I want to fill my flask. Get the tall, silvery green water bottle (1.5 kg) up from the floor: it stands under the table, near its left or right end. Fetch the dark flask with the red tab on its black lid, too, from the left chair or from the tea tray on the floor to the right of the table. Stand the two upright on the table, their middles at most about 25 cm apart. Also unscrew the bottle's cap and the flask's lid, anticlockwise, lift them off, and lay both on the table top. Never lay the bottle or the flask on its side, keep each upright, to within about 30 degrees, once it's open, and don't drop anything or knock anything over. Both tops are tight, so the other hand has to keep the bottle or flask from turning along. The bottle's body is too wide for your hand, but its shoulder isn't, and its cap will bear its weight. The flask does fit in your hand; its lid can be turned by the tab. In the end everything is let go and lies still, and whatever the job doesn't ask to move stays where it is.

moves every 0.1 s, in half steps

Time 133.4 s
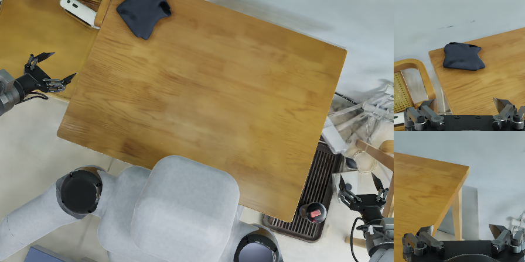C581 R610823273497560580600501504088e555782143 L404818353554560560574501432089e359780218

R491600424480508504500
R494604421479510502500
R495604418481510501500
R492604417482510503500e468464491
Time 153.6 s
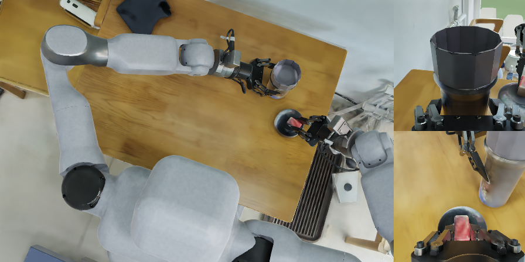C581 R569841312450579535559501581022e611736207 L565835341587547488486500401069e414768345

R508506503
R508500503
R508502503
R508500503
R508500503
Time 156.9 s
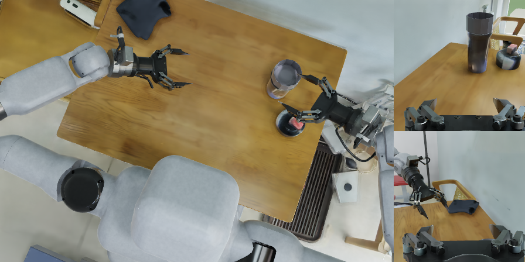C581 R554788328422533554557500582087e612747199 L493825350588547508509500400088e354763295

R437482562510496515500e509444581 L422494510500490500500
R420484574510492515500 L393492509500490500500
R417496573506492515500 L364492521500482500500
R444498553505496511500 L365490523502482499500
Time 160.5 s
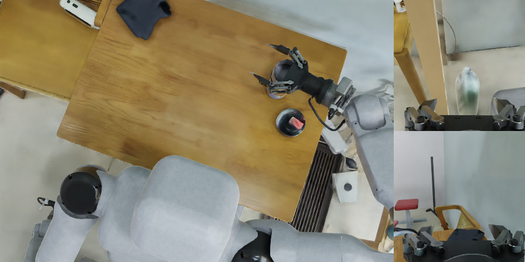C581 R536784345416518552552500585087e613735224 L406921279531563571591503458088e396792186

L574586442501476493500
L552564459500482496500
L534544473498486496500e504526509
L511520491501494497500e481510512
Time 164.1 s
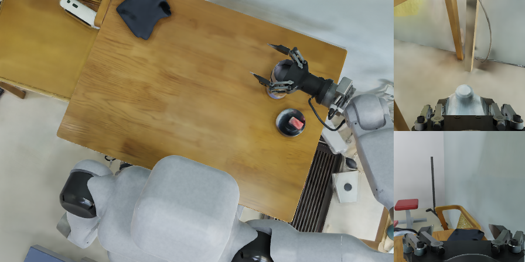C581 R536784345416518552552500585087e613735224 L433968334499559581600500501049e411845233

L500512515498500501460e489506531
L502504506499504503460
L502500499500502500463
L502500499500500500466
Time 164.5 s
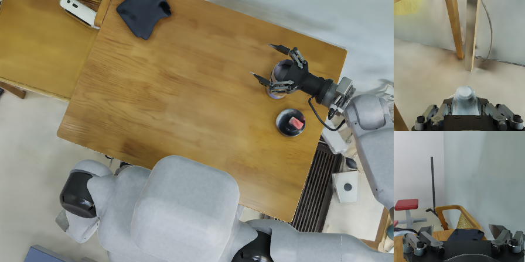C581 R536784345416518552552500585087e613735224 L433969335499559581600500500035e410845236

L500500500500500500466
L500500500500500500466
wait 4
L500484500
L500466500
L497454493
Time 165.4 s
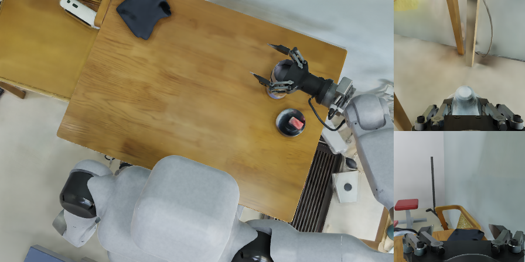C581 R536784345416518552552500585087e613735224 L433968332499562579600501501035e407844233

L496444495508500499490e451476481
L491452471508500499490e452472477
L488462449507502497490
L477466417504504498490
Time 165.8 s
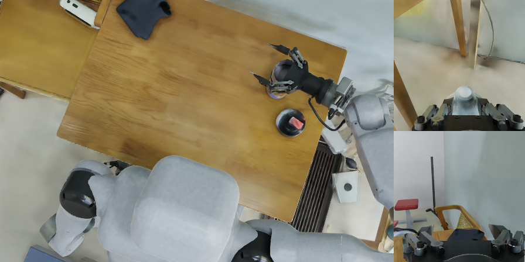C581 R536784345416518552552500585087e613735224 L429961322499560580600501500035e399837226

L468466396504506498490
L460452391504512498490
L456442393504520498490
L456426402506530498490
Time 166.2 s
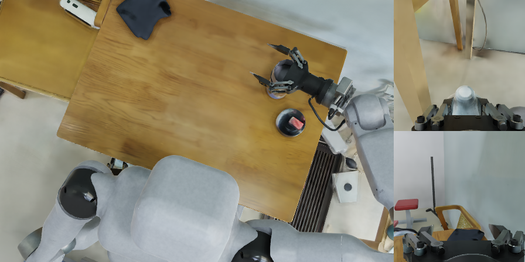C581 R536784345416518552552500585087e613735224 L420954297508561579599501489035e388824215

L454420404504536498490
L449416417504536498490e436400466
L445418428504534498490e450404467
L430420460504524498490
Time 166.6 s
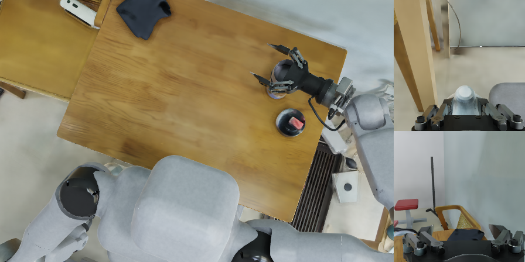C581 R536784345416518552552500585087e613735224 L412941280527561575594500467035e376807210

L417422488504518498490
L404424530506512500490e455432512
L403428554506508500490e470442506
L397428575506502500490
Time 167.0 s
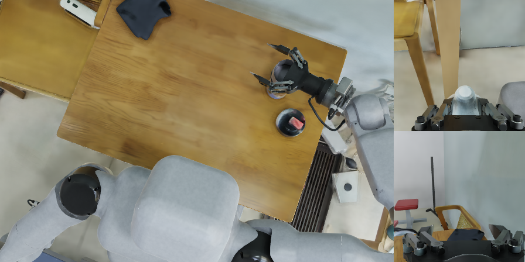C581 R536784345416518552552500585087e613735224 L393929279534561571591499457035e367793212

L391430581506502500490
L390430584506502500490e477462518
L392432581e492474501
L391434577
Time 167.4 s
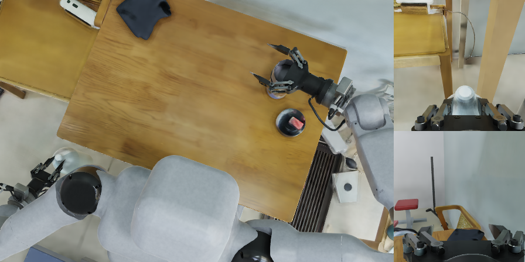C581 R536784345416518552552500585087e613735224 L370916294536560571590498457035e361785217

L388438576505500502490
L407446568505502502490e498498505
L426454558e510512487
L446464543507498501490
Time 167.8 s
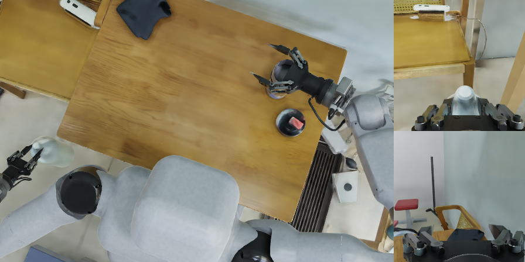C581 R536784345416518552552500585087e613735224 L353908303536561571589499455035e359784219

L458470541507498501490
L478478531e506510493
L492484523e509510490
L499486518
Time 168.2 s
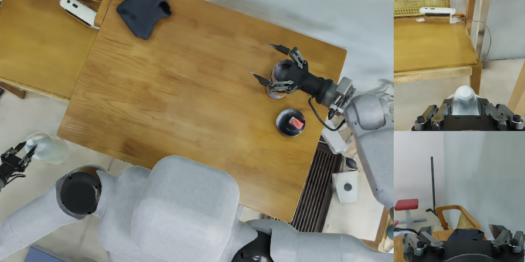C581 R536784345416518552552500585087e613735224 L350907306536560571590499456035e360785218

L496488517
L497486519
L497486519
L500488515
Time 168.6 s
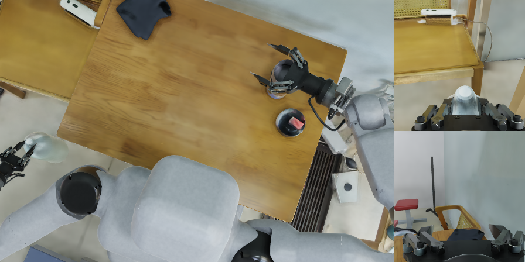C581 R536784345416518552552500585087e613735224 L349906307535560572590500456035e360785218

L502492510
L502496506
hold
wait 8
Le516516481
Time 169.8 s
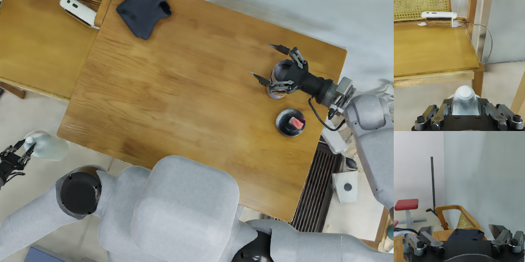C581 R536784345416518552552500585087e613735224 L349905308536559573590500456035e360785218

Le532534463
Le542544459
Le545548462
Le551556462
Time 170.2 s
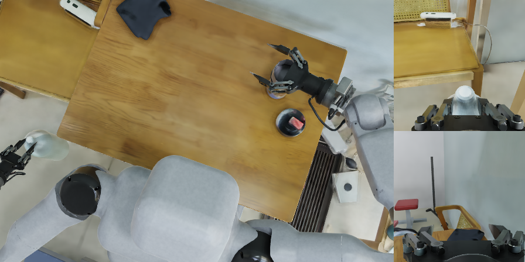C581 R536784345416518552552500585087e613735224 L350905308536559572590500455035e366792213

L496500500e558564463
L497502497e563568468
L496502495e565570474
L495502493e567574479
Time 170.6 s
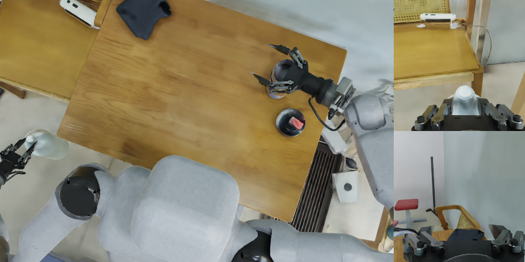C581 R536784345416518552552500585087e613735224 L350905309536558573589501455035e375803208

L495502493e570576487
L496504495e569576494
L498504494e563570500
L500504494
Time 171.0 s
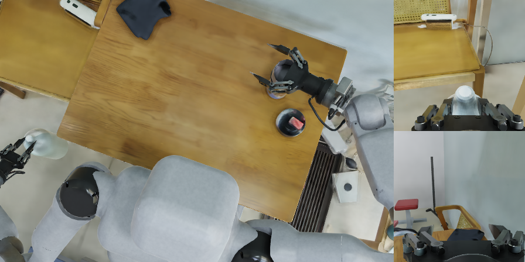C581 R536784345416518552552500585087e613735224 L349904309536558573590501456035e383812207

L501504491
L503506490
L503506492
L503502497
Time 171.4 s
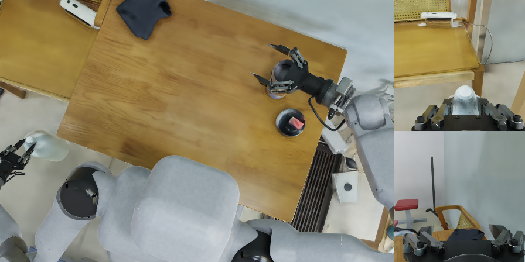C581 R536784345416518552552500585087e613735224 L350905308536559573590500456035e386815207

hold
hold
hold
hold
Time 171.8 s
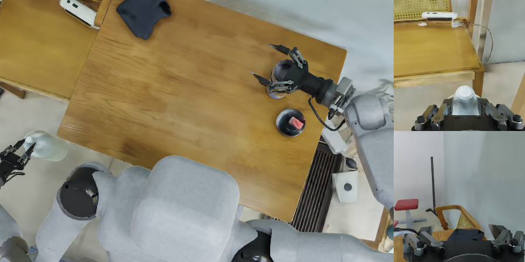C581 R536784345416518552552500585087e613735224 L349905308535559573590500456035e386816207

hold
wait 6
L501486508
L502470516
L502444527501502502490
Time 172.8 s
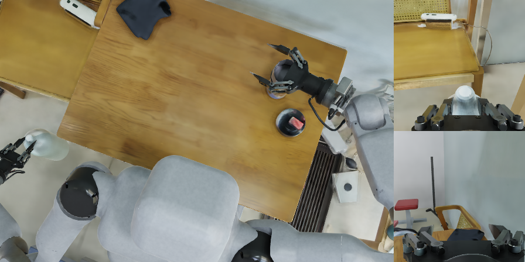C581 R536784345416518552552500585087e613735224 L350902310536559572590499456035e386814206

L502428536501504502490
L503406549
L506390556501506502490
L508376562503508501490e462452498
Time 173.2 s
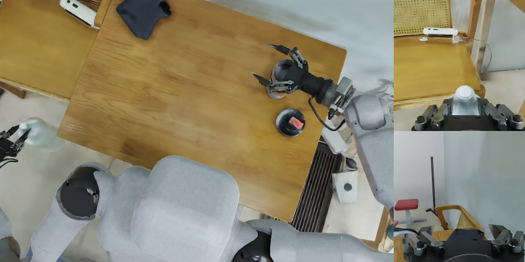C581 R536784345416518552552500585087e613735224 L351883319537560571589499454035e382808204

L509374563503510501490e457452505
L510376561501508502490
L510376561501508502490
L512376560501510502490
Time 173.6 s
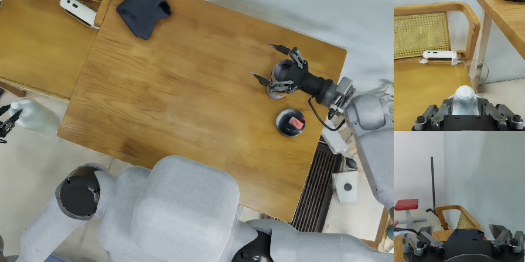C581 R536784345416518552552500585087e613735224 L353859331541560569586499449035e374800207

L514376561503510501490
L519376557503510501490
L522376554501510502490
L530376553501512502490
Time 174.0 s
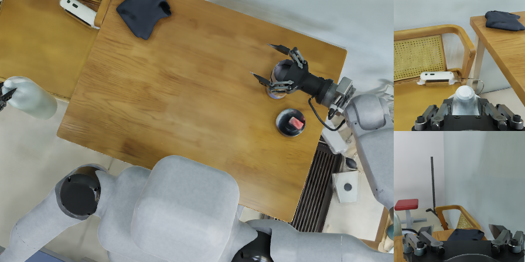C581 R536784345416518552552500585087e613735224 L357837341545560566583499444035e366793212

L534376551503514501490e454438540
L537378550503516501490e455430542
L540382546501516502490
L542382544501514502490
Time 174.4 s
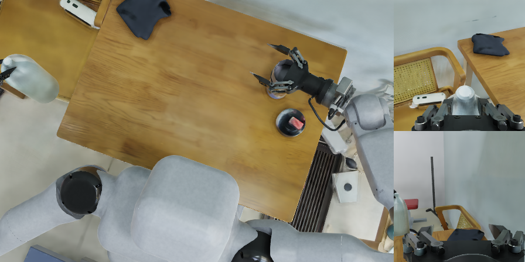C581 R536784345416518552552500585087e613735224 L367810352553560560575499434035e356780223

L542376544503514501490e464428556
L542376545503516501490e466418559
L538384545501514502490
L543396541500516500490
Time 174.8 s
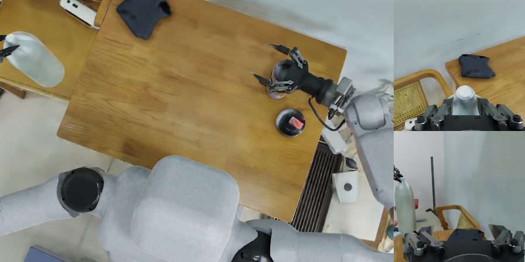C581 R536784345416518552552500585087e613735224 L378787360560560553566500425035e350768236

L552400537502516499490e482446568
L566418529502520499490e487446559
L576434521500522500490
L588458514500524500490
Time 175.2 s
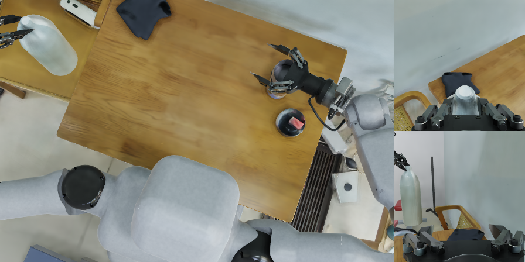C581 R536784345416518552552500585087e613735224 L395773365568560542552500415035e348760250

L599468509502526499490
L615482501502528499490
L623490495501532497490
L627496494499532498490
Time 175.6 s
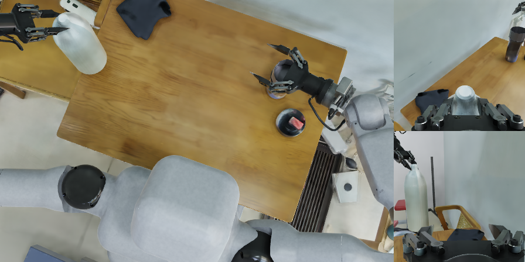C581 R536784345416518552552500585087e613735224 L420771364576560525532500405035e347761264

L627498494499532498490
L626496496502532499490
L626496496501532497490
L627496498501532497490
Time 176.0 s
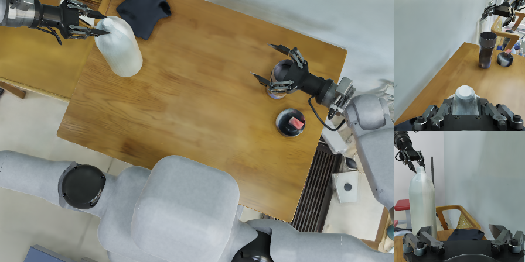C581 R536784345416518552552500585087e613735224 L447772361580560505507500400035e351763284

L625498499500530500490
L627498500500530500490
L626492501501530497490
L626490501501530497490e566472603
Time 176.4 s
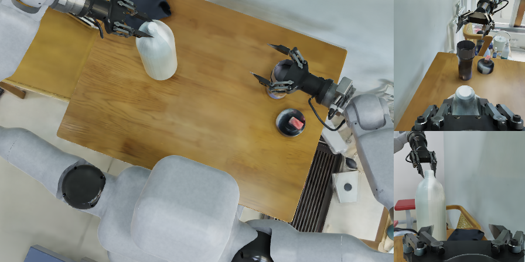C581 R536784345416518552552500585087e613735224 L471773359579560488485500401035e360765305

L626494503499530498490e574454597
L623496506500530500490
L624496508499530498490
L610494509499524498490
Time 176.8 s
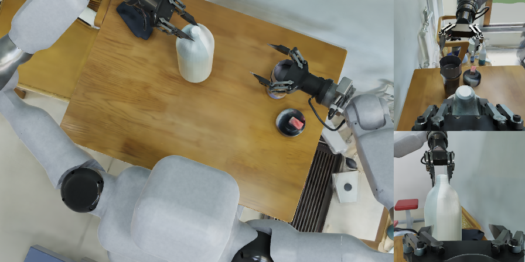C581 R536784345416518552552500585087e613735224 L501774356573560467459500409035e379758327

L599494509499522498490e589450559
L574498511500516500490e569446537
L554500517503508501490
L529512518
